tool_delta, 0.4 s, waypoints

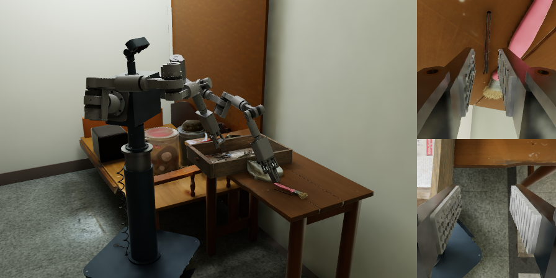R 54 646 1661, 38 90 20, 47 0 -88, 41. L 313 788 1616, 40 85 -34, 62 2 79, 19. Camera 846, 0 34 94, 100 0 0

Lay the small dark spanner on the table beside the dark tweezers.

R500500500500500500502 L578545395500523457502
